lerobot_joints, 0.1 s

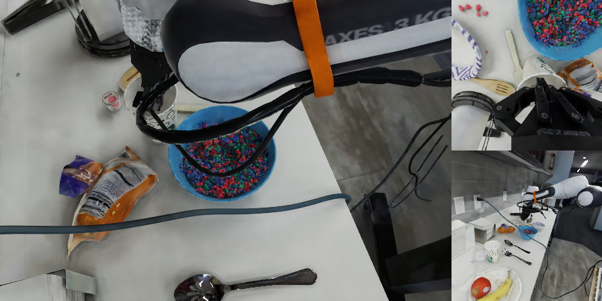R joints -7 42 -5 -73 6 128 -4, 787 -141 94, 21 -3 -98, 17 99 1, 5. Camera 655 169 539, 2 -46 -89, -100 -6 1
{"j1.pos": -6.7, "j2.pos": 41.7, "j3.pos": -5.4, "j4.pos": -73.4, "j5.pos": 6.1, "j6.pos": 127.8, "j7.pos": -4.3, "grip.pos": 6}

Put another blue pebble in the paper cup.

{"j1.pos": -6.5, "j2.pos": 42.5, "j3.pos": -5.7, "j4.pos": -72.5, "j5.pos": 5.8, "j6.pos": 129.0, "j7.pos": -3.7, "grip.pos": 20}
